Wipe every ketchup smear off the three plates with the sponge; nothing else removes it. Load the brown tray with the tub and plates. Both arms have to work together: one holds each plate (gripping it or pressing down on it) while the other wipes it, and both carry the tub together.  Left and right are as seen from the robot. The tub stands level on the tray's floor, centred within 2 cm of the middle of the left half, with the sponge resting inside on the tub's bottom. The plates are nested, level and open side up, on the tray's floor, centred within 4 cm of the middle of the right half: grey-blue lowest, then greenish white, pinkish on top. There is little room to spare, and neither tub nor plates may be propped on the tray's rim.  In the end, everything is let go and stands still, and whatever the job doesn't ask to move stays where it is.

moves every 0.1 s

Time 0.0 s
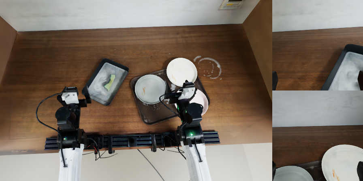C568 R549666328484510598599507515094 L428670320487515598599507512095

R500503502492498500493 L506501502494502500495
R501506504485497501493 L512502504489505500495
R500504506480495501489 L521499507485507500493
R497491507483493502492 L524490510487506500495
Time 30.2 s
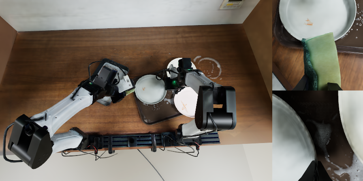C568 R543705337466592518594532515002 L489683318552582523541499409018

hold
hold
hold
L507502505500492500500
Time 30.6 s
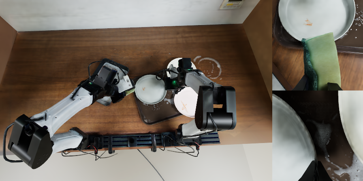C568 R543705337466592518594532515002 L489683318552582522541499409018

L515504509501484500500
L525509516500476500500
L529515519498471501500
L529522523496468502500
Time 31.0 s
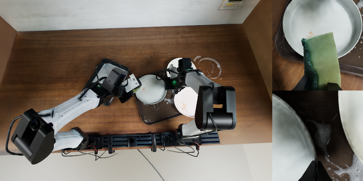C568 R543705337466592518594532515002 L498685321549581531555499416018

L530519529498466502500
L533514534501465500500
L534512535504465498500
L528516531504466498500
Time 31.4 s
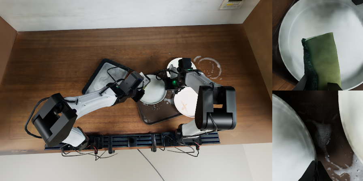C568 R543705337466592518594532515002 L508693327538583541575498434018

L522517526504468499500
L516513522504473499500
L512510519505481498500
L510508517505487498500
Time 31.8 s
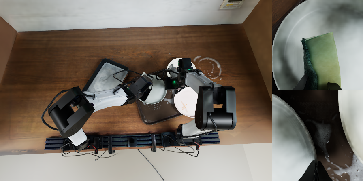C568 R544705337466592518594532515002 L512700331529583548587498451018

L508507513504491499500
L507508510504494500500
L508506509504495500500
L507508507503496500500
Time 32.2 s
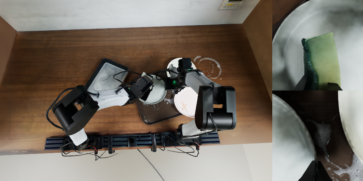C568 R544705337466592518594532515002 L512702332528582550589498454018

L506509506503497501500
L505510505503497501500
L504512504503497501500
L503513503502497502500
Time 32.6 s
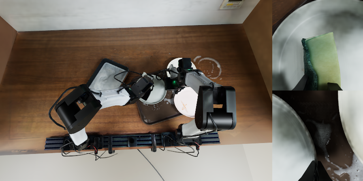C568 R544705337466592518594532515002 L514703334529581551589497454018

L500512501501497503500
L499511500501497503500
L500510501501497503500
L500510501501497503500
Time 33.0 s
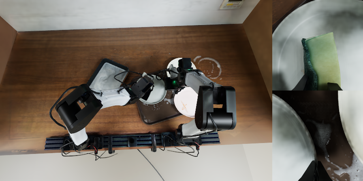C568 R544705337466592518594532515002 L514704334529581551589497454018

L500510501501497503500
L499508501501497502500
L499508501
L499507500
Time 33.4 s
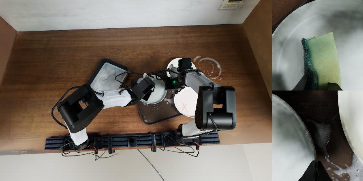C568 R544705337466592518594532515002 L514704334527580554590499456018

L499507500
L499507500
L499507500
L499507499
L499507499
L499507499
L499507499
L499507499
L494503508
L488500517
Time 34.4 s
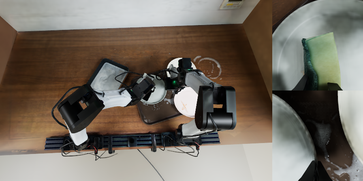C568 R544705337466592518594532515002 L514704334527580554590499456018

L488500519
L487501520
L491502506
L494502495
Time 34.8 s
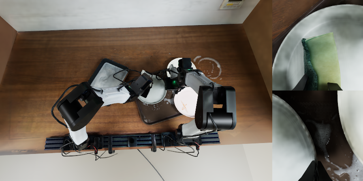C568 R544705337466592518594532515002 L513704338528580553590497457018

L499502486
L504502478
L511501478
L518501479
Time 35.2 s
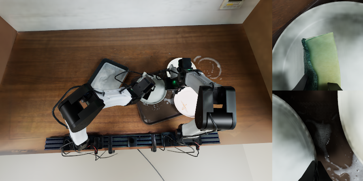C568 R544705337466592518594532515002 L514704335524579556591501458018

L519500483
L519500488497502499500
L511501492497502498500
L505502494497503498500
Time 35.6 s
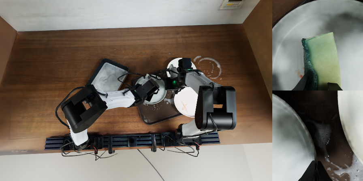C568 R544705337466592518594532515002 L516704333523580556591503459018

L495502496497503498500
L487502498497503498500
L484502505497504498500
L479501513497504500500
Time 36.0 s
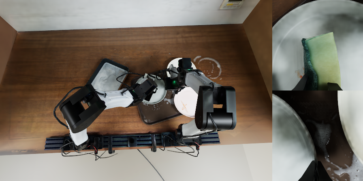C568 R544705337466592518594532515002 L516704334527580554591498458018

L480501518498503502500
L481501521499502503500
L486501512500501503500
L490502505501500503500
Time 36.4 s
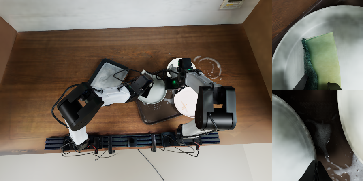C568 R544705337466592518594532515002 L513704338529580552590496456018

L499502492501500503500
L504502483501500503500
L505492486500500503500
L505483488
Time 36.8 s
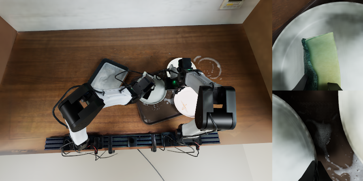C568 R543705337466592518594532515002 L514704335525581554590500457018

L505467494
L506454496
L503446493502506496500
L502440491504511493500
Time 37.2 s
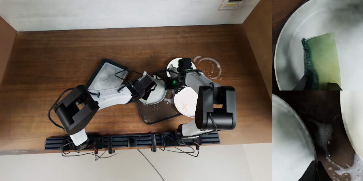C568 R543705337465592518593532516002 L511699331521585548590503456018

L496444483505514492500
L488454475504516494500
L483471471502515498500
L480481468501516499500
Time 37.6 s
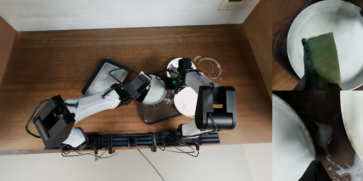C568 R543705337465592518593532516002 L507688325529583547584501446018

L480484468501516498500
L481484468501515498500
L490484479501512497500
L492487482501510497500
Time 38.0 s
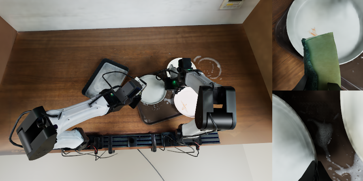C568 R543705337465592518593532516002 L501686317534583544578501438018

L491490482501509498500
L489491482501509498500
L492489485502508497500
L494489487502508497500
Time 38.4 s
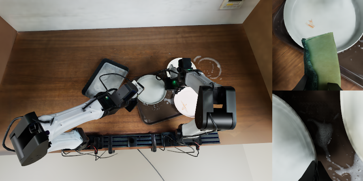C568 R543705337465592518593532516002 L498685312536584541575501434018

L494491488501507498500
L495491488501507498500
L495491489501507498500
L495491489502506497500
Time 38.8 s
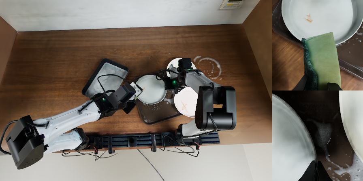C568 R543705337466592518594532515002 L496685310537584540573501432018

L496491491502506497500
L497492493502505497500
L499492495501504498500
L499493495501504498500
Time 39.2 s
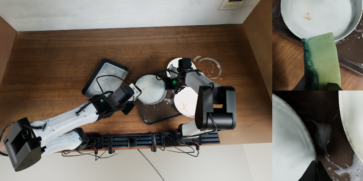C568 R543705337466592518594532515002 L495685309537584539572501430018

L500492496501504497500
L501492497502503497500
L500493497501503498500
L500497499
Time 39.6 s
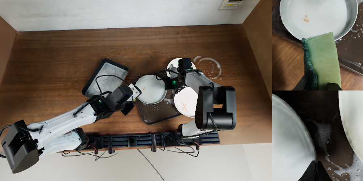C568 R543705337466592518594532515002 L496683308540583539570500429018

hold
hold
hold
hold
L504501505501506499500
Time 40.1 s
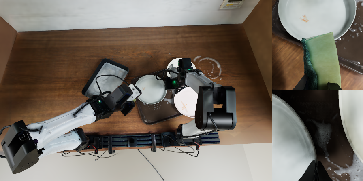C568 R543705337466592518594532515002 L496683308541583538569500428018

L510502509501513499500
L519505514501520499500
L526509516500524500500
L532504520501526499500
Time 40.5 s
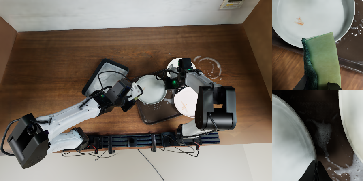C568 R543705337466592518594532515002 L498688312545584530557499418018

L537498523503527497500
L538498524503528496500
L537501523503528496500
L536503523503528495500
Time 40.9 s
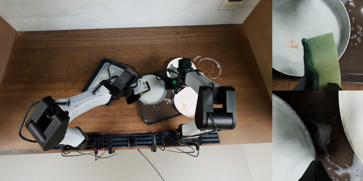C568 R543705337466592518594532515002 L507690319551584518535499406018

L535505522503527495500
L534508521502527495500
L532511520502527496500
L528515517502527496500
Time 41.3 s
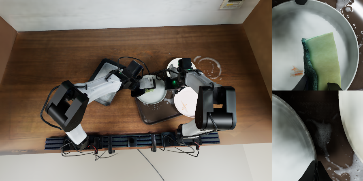C568 R543705337466592518594532515002 L515695326556583504510498401018

L525517515502527495500
L519516510502520496500
L515514506502513496500
L512513503501507496500
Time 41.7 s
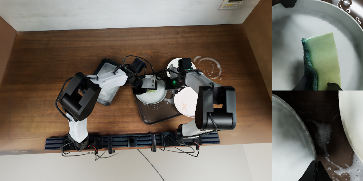C568 R543705337466592518594532515002 L518701328556582495493499400018

L511515504501504496500
L509513503500502497500
L505512500
L504509509497502499500
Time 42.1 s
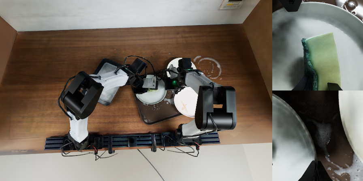C568 R543705337466592518594532515002 L520703330558581496491502400018

L505508520497502500500
L505506528
L504503531
L501506521
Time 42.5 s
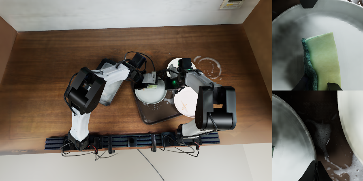C568 R544705337466592518594531515002 L520703337558581494490500400018

L501507511
L501508498
L501507489
L500507478
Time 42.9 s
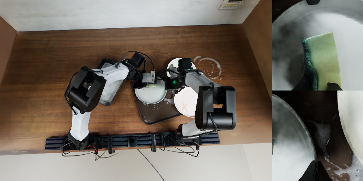C568 R544705337466592518594531515002 L519704338559581496490502401018

L500505466
L500505459497500501500
L503505456496500501500
L505506460496499502500
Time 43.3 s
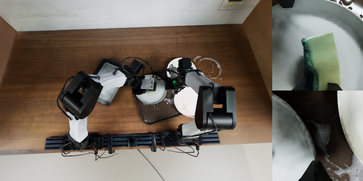C568 R544705337466592518594531515002 L519703328561580496489503401018

L506506465496498503500
L505506476496498503500
L503505484496498502500
L500504497497498502500
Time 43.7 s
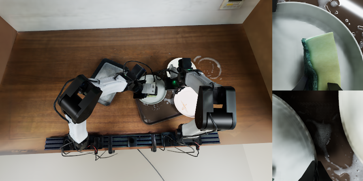C568 R543705337466592518594532516002 L520704323560580496489503401018

L497503505497499502500
L498502517497499501500
L500502527
L503504537
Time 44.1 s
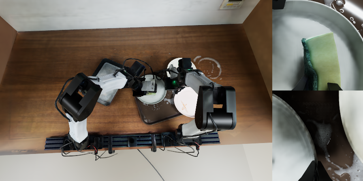C568 R543705337466592518594532515002 L519703327559581494490500400018

L504505539
L506505534
L507505529
L507505518
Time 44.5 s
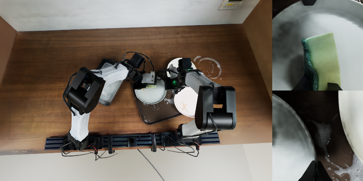C568 R543705337466592518594532515002 L519703337559581494491500400018

L508505510
L508506498
L508507490
L507507478
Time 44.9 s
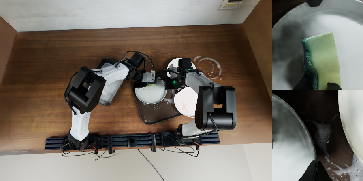C568 R544705337466592518594532515002 L519704338560580496491502400018

L503507467
L504494470497500502500
L505485479497500503500
L504473491498499502500
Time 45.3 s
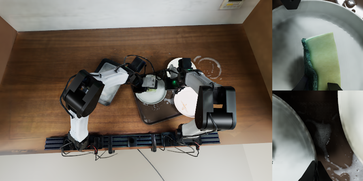C568 R544705337466592518594532515002 L519703330558581492489498401018

L505461499
L501452506503498498500
L494447511505497496500
L482456511504496497500
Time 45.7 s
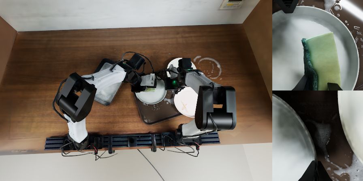C568 R544705337466592518594532515002 L515693328556583491491495401018

L473466514504496497500
L471475513504497497500
L481483507503499498500
L485490501
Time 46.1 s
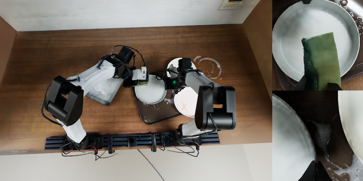C568 R544705337466592518594532515002 L506686332556583497496499400018

L486494498
L484495499
L487493499500501498500
L491492499
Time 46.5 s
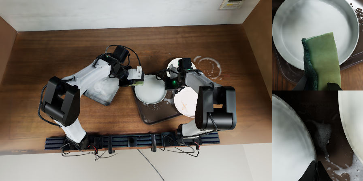C568 R543705337466592518594532515002 L500686333555583497497498400018

L494493498500501497500
L494493498500501497500
L494494497
L494493497
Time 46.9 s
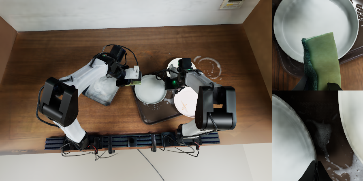C568 R543705337466592518594532515002 L497685333556583497497498400018

L496493498
L499494498
L501494497
L502494497
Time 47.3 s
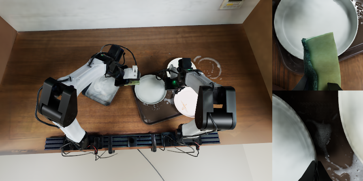C568 R543705337466592518594532515002 L496685333556583497496499400018

L502495497
L503495497
L503495497
L502495498
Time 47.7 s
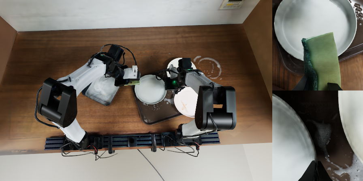C568 R543705337466592518594532515002 L496684333557582497496499400018

L502497498
L501499499
hold
hold
